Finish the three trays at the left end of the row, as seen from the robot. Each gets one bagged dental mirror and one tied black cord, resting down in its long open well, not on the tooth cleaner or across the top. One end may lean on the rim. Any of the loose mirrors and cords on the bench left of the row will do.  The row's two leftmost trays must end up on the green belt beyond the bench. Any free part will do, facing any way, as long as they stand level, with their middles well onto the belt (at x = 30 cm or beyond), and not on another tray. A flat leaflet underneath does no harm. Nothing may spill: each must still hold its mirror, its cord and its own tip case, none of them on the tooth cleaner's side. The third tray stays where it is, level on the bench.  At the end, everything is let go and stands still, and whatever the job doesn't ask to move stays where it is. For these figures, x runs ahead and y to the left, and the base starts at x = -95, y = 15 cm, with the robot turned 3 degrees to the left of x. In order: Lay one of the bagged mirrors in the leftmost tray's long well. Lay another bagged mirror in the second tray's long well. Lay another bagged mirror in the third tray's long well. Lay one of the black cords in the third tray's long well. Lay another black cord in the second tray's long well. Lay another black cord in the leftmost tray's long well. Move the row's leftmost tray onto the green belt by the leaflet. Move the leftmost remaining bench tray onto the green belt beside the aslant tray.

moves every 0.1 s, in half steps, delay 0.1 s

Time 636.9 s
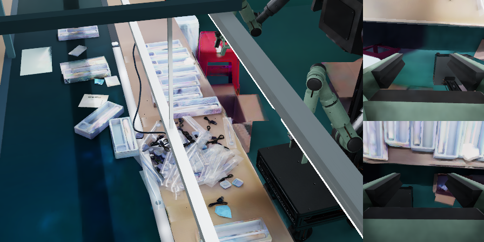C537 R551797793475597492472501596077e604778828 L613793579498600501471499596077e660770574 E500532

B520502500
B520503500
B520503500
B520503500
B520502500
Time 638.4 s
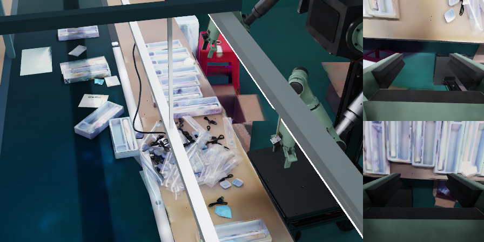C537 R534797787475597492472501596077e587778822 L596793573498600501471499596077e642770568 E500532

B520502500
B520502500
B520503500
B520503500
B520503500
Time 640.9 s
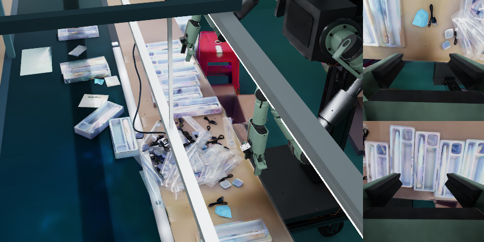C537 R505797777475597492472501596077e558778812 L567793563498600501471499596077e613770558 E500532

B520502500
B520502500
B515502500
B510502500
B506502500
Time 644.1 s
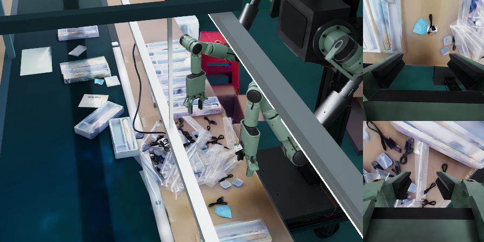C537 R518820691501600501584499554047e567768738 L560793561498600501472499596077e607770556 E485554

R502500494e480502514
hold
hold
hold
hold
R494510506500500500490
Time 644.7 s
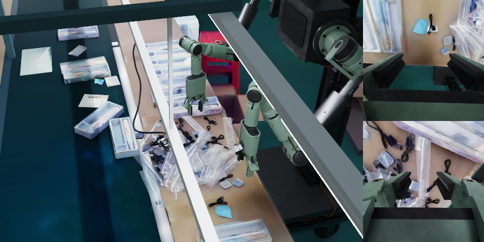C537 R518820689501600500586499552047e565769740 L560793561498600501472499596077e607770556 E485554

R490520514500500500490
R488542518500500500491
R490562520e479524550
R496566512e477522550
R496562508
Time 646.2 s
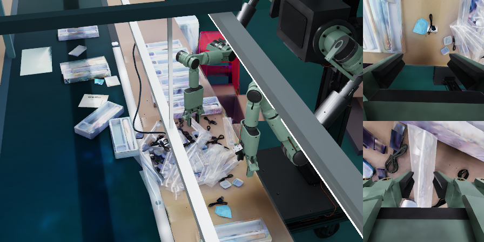C537 R516840693501600500585499552031e561774751 L560793561498600501472499596077e607770556 E485554

R500500500500500500474
R500500502500500500484
R500500500500500500484
R500500500500500500484
R500482500
R500468500
R500436500
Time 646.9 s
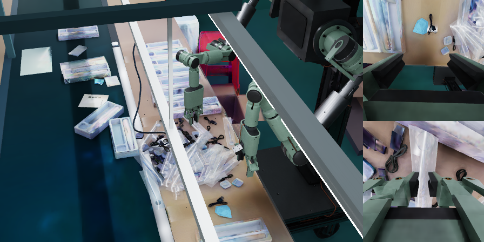C537 R516838693501600500585499552016e560774751 L560793561498600501472499596077e607770556 E485554

R500410500e462478495
R500420514502484502490e456484511
R499440532506468504490
R505470562510446508490
R509492582512426512490
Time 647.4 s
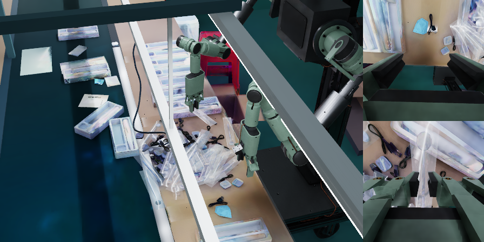C537 R517820697498600503575500566016e553772754 L561793561498600501472499596077e607770556 E485554

R512502594510418516490
R512502598508416518490
R510504596506418518490
R510504594504418518490
R509514574502438514490
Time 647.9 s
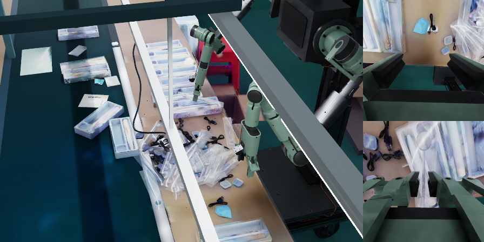C537 R519819720480598501507501600016e549779780 L561793561498600501472499596077e607770556 E485554

R505524554500460510490
R504538526500480506490
R502550510
R502540502
R500526502
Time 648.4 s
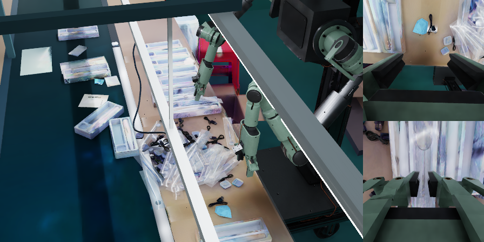C537 R520827729474596495481500598016e552781801 L560793561498600501472499596077e607770556 E485554

R500512500
hold
hold
hold
R500500500500500500534
R500500500500500500534
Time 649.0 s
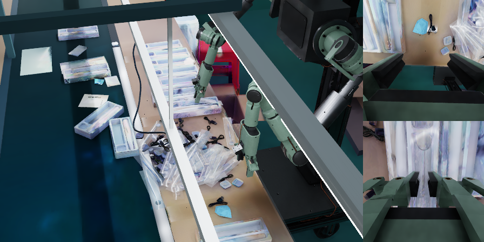C537 R520830729474597495481500598017e553781802 L560793561498600501472499596077e607770556 E485554

R500500500500500500531
R500498500500500500512
hold
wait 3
R500486500
R500474500
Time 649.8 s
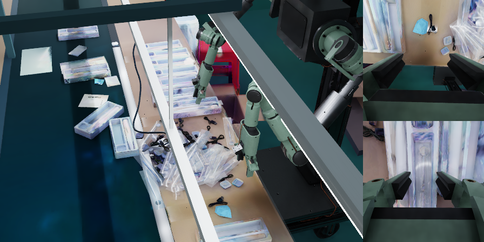C537 R520830730474597495481500598048e553781802 L560793561498600501472499596077e607770556 E485554

R500458496500498498500
R504446492500494498500
R523462464500474496500
R541482439502456492500
R557494413504440490500
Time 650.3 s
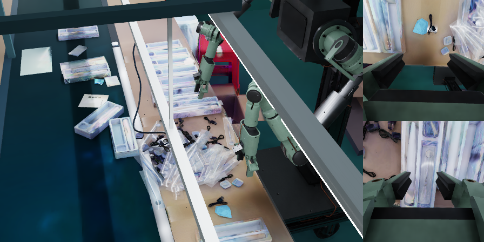C537 R523821725478597493468500595048e548779795 L560793561498600501472499596077e606770556 E485554

R570496397506428488500
R574496391508426488500
R572496391508426490500e488476394
R574496391510424492500e494470386
R576496391512426492500
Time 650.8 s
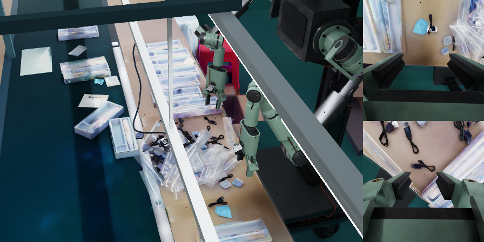C537 R541820699494599491416500554048e542773774 L560793561498600501472499596077e606770556 E485554

R570496395512428496500
R567496401512432498500
R549496429510452498500
R531496454506470500500
R514498480502486500500e518496474
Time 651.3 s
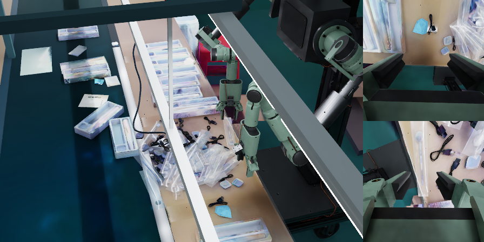C537 R557820676501600500400501500048e543763747 L561793561498600501472499596077e607770556 E485554

R504498492e514504492
hold
hold
hold
hold
R500510498500502500484
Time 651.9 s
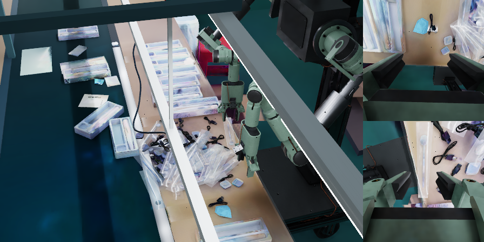C537 R559820674501600500400501495048e545763744 L561793561498600501472499596077e607770556 E485554

R502520494500502500484
R502542494500502500488
R502560496
R502566500
R502562500
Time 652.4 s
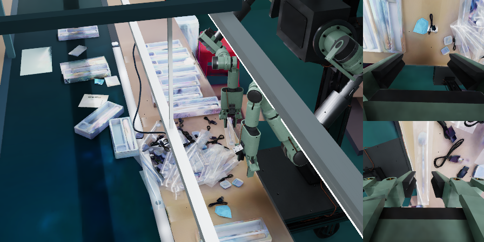C537 R559830672501600500400501497030e547765746 L561793561498600501472499596077e607770556 E485554

R502544500
R500530502e516512504
R500516500e512508502
R502510502
hold
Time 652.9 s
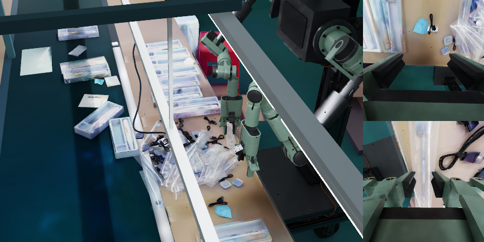C537 R559839673501600501400501497030e550769748 L561793561498600501472499596077e607770556 E485554

hold
hold
hold
R500500500500500500469
R500500500500500500469
R500500500500500500479
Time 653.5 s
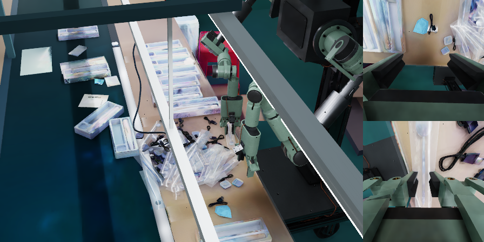C537 R559839673501600500400501497017e550768748 L561793561498600501472499596077e607770556 E485554

R500500500500500500487
R500498500500500500487
R500498500500500500487
R500486500
R500472500
R500440500
R500414498
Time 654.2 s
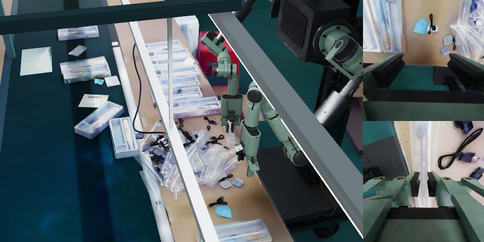C537 R559835673501600501400501497013e549768748 L561793561498600501472499596077e607770556 E485554

R488420512498506502490
R480436526498514502490
R457466559496528500490
R440488585492540500490
R430500601490546502490e494546610
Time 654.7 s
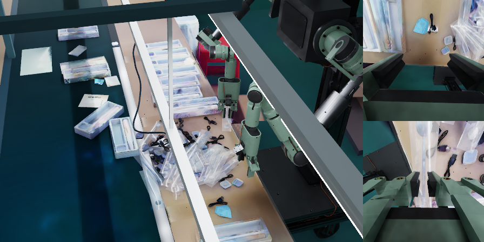C537 R553819681500600497401500512013e544767752 L561793561498600501471499596077e607770556 E485554

R426502604490550502490e502544614
R426502606492552504490
R426502606492550506490
R428502607492550506490
R426502609492550506490
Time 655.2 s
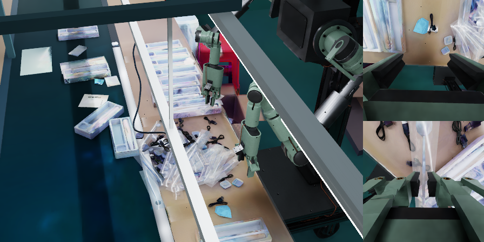C537 R534820708494599490416500555014e544776781 L561793561498600501471499596077e607770556 E485554

R426500609492550508490
R426500609494550508490
R428500607494550508490
R428500607494550508490e534506579
R430502605496548510490e535504569
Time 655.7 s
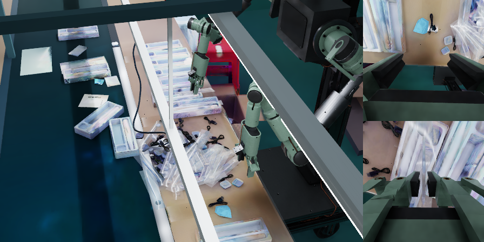C537 R515820735482598489450501587013e548778806 L561793561498600501471499596077e607770556 E485554

R432502601498546510490
R451514573500532506490
R469524547500522504490
R488538522500510502490
R498548508
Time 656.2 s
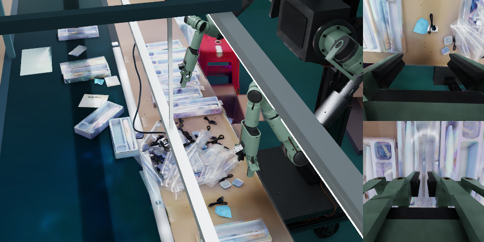C537 R502823753472596494479500598013e555779819 L561793561498600501472499596077e607770556 E485554

R500536502
R502524500
R500510500
hold
hold
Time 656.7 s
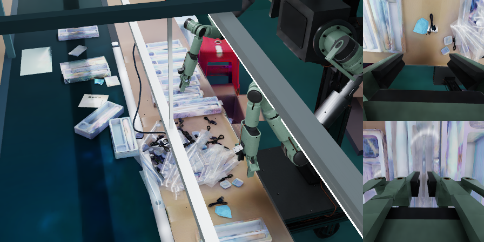C537 R501830754472596494480500598013e559780821 L561793561498600501472499596077e607770556 E485554

hold
R500500500500500500536
R500498500500500500536
R500498500500500500532
R500500500500500500513
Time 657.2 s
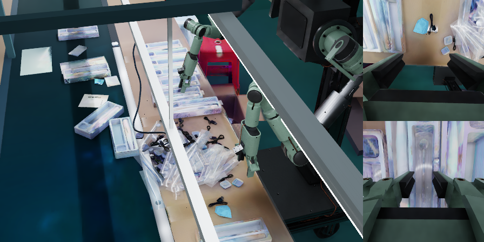C537 R501830754472596494480500598041e559780821 L561793561498600501472499596077e607770556 E485554

hold
hold
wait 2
R500488500
R500474500
R498458496
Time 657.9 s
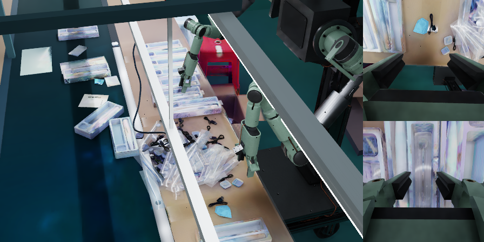C537 R502829755473596495480499598048e558779820 L561793561498600501472499596077e607770556 E485554

R496446492
R483462466498488502500
R471482439498480502500
R458492411498472504500
R450496389498466506500
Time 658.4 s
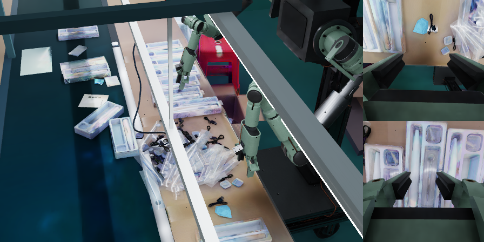C537 R497820746472596491470500595048e550777813 L561793561498600501472499596077e607770556 E485554

R448496383498464504500
R448496383496464504500
R448496383496464504500
R450498383496464504500
R448496381496464504500
